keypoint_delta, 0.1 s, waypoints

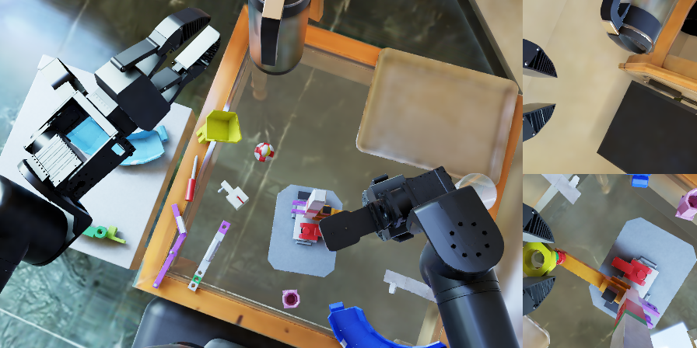R 196 968 114, -1 100 1, -37 -1 93, 35. L -70 657 309, 71 -1 71, -29 -92 27, 29. Camera 1086, 0 98 19, 100 0 0

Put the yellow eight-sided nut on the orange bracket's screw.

R500504500487499531514501465 L500500500499496502501505499
